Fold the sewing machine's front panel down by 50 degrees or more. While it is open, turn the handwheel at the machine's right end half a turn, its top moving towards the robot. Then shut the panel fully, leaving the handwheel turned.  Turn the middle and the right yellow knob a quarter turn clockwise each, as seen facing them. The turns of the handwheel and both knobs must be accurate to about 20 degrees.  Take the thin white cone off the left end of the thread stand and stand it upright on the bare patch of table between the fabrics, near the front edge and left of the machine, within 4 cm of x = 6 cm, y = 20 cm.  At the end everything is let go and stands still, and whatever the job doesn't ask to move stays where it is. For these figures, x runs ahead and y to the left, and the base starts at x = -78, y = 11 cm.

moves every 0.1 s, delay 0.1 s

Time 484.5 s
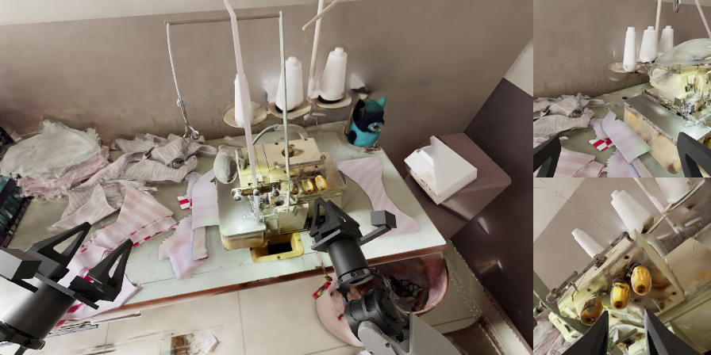C549 R531610331477495597573565521028e613643200 L435598308538500592592499462090e442641161 E490550

R520503494505493489500 L501497535501506501500
R515501496504494492500 L501500529500505500500
R522500496505494489500 L503500536500506500500
R517501496504495491500 L500498529500505501500
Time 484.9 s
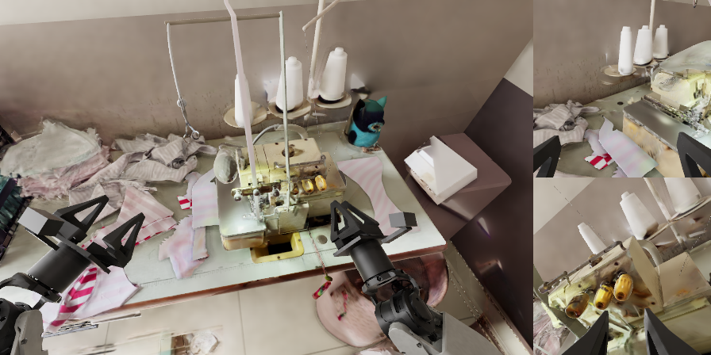C549 R538610329468492594578554531028e629635200 L436598321546500589589499454090e433643176 E490550

R520501495505493490500 L502498535501507501500
R515501496504494493500e527479496 L501499529500505500500
R519502496504495491500e528476495 L500501536500506500500
R510503496502497495500 L500498529501505500500
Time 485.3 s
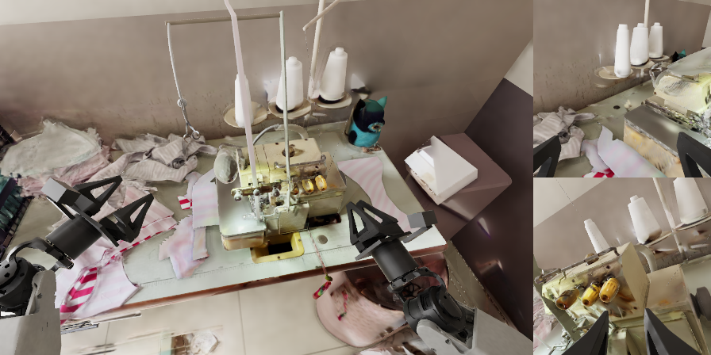C549 R546609329460490591581542541028e642626200 L437599333553501585585499447090e426643189 E490550

R512504495503496493500 L501497536501506500500
R508501498502497495500 L500498530500505500500
R509502499501498496500 L503499536500506500500
R502502498 L502497530501505501500
